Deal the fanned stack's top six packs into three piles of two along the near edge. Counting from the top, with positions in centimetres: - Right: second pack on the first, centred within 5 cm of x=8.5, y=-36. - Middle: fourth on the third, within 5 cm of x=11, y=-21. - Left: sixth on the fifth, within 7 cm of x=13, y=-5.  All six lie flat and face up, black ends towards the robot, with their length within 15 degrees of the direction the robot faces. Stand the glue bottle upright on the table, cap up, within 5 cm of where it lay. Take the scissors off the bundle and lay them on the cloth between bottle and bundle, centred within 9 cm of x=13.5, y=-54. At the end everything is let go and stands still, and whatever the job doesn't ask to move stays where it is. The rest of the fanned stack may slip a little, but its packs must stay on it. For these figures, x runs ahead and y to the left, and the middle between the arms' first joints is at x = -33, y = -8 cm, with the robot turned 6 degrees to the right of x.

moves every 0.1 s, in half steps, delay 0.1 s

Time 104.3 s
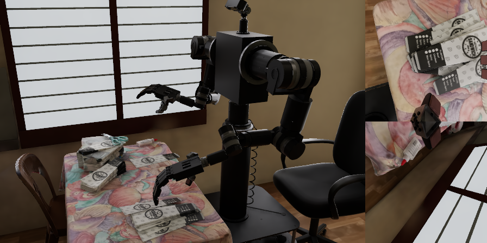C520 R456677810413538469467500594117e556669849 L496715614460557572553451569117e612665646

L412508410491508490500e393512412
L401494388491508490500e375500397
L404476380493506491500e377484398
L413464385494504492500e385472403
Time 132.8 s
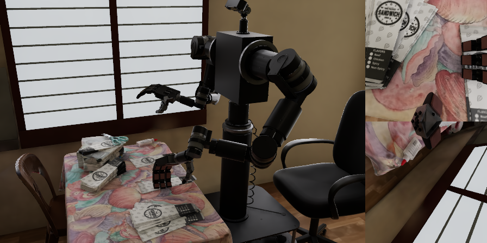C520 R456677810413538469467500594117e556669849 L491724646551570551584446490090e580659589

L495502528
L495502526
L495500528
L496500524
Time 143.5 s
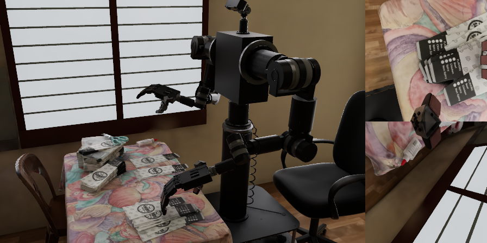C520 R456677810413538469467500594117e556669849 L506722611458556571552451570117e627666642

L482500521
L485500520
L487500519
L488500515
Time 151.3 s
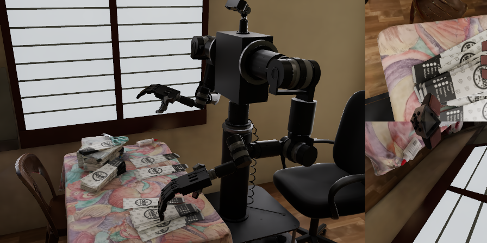C520 R456677810413538469467500594117e556669849 L507717594458556571552450570117e623669630

L523498502e522496499
hold
hold
hold
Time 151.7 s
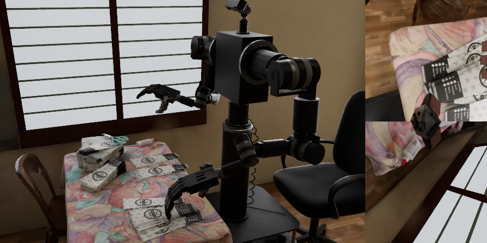C520 R456677810413538469467500594117e556669849 L512716594457556571552450570117e630668630

hold
L499510502
L499518502
L500520500
L500518500
L500516500
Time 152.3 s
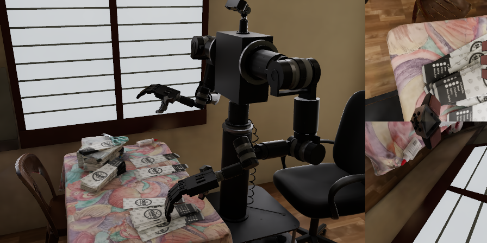C520 R456677810413538469467500594117e556669849 L512720594457556571552450570117e631668629

L500512500
L499508504
L496506505
L495504509
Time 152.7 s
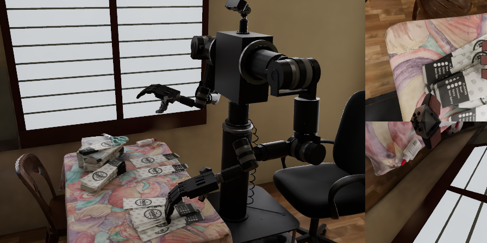C520 R456677810413538469467500594117e556669849 L512722595457556571552450570117e631668629

L493502508
L493500508
L494498506
L494500506
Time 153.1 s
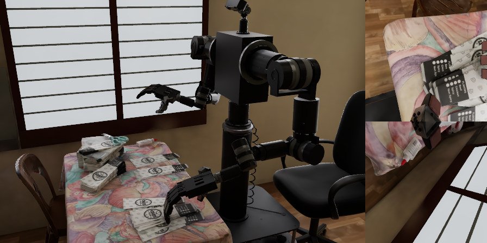C520 R456677810413538469467500594117e556669849 L510722596457556571552450570117e630668630

L495500507
L496500505
L496500505
L496500505
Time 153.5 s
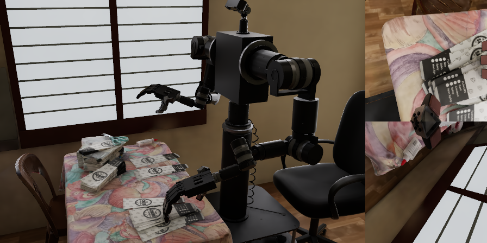C520 R456677810413538469467500594117e556669849 L509723597457556571552450570117e629668631

L496500505
L497500503
L497498503
L497498503
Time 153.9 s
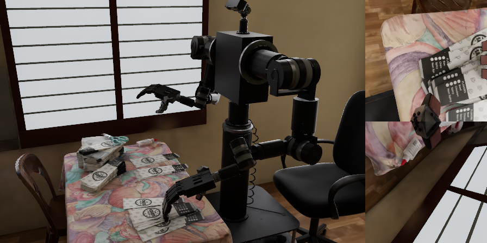C520 R456677810413538469467500594117e556669849 L509723598457556571552450570117e629668632

L497500503
L497500503
L496500505
L496500505
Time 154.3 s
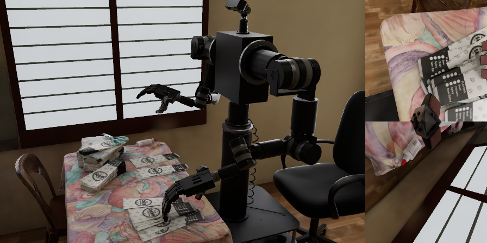C520 R456677810413538469467500594117e556669849 L508722599457556571552450570117e628668633

L497500503
L497500503
hold
hold
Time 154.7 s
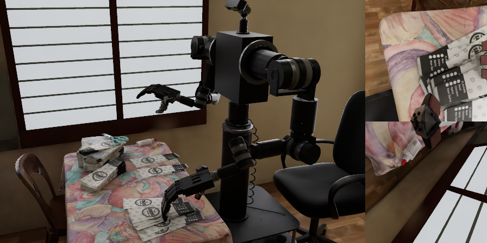C520 R456677810413538469467500594117e556669849 L508723600457556571552450570117e627668633

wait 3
L500498500
L493498508
L485500518
L489500513
L489500513
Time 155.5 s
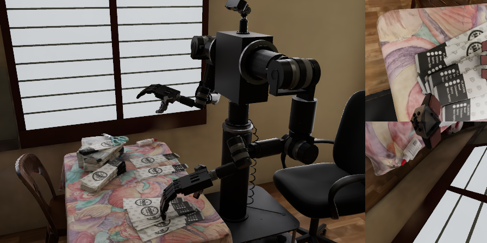C520 R456677810413538469467500594117e556669849 L506722602457556571552450570117e625668636

L485500518
L481498523
L481498523
L484500522
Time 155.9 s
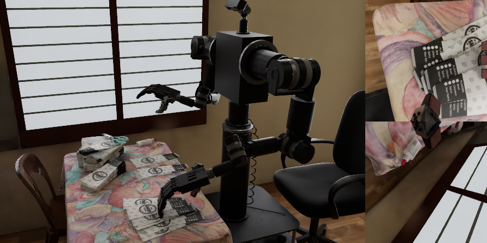C520 R456677810413538469467500594117e556669849 L502722606457556571552450570117e622667639

L485500520
L484500522
L484500522
L485500520
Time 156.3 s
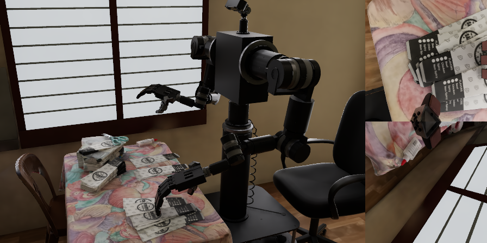C520 R456677810413538469467500594117e556669849 L499723610457556571552450570117e619667643

L485500518
L486498516
L488498515
L492500510
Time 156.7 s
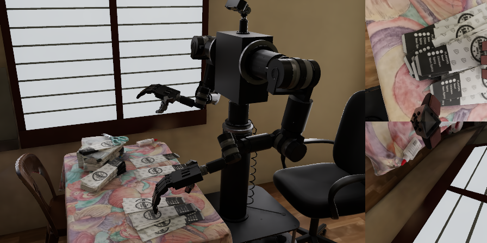C520 R456677810413538469467500594117e556669849 L496723614458556571552450570117e617666646

L496488505
L499476502
L500472500
L498472499
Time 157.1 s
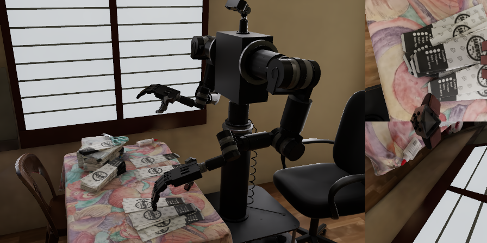C520 R456677810413538469467500594117e556669849 L496719615458556571552450570117e615665649

L497472501
L500480500
L500492500
hold
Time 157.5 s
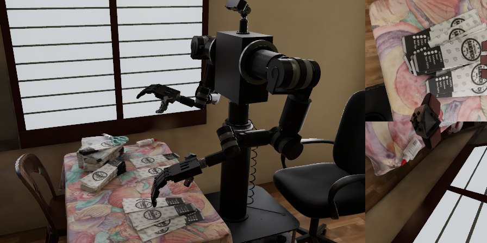C520 R456677810413538469467500594117e556669849 L496715615457556571552450570117e614665650

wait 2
L504504506488512498500
L509508511476522496500
L509510516474524495500
L509510516474524495500
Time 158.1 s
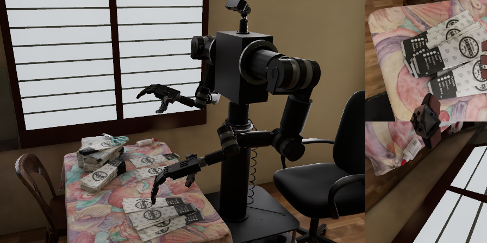C520 R456677810413538469467500594117e556669849 L497716617468566568560459569117e617666647

L509508516474524495500
L507506517474524495500
L505506516474524495500e504500499
L504506518476522496500e503500503
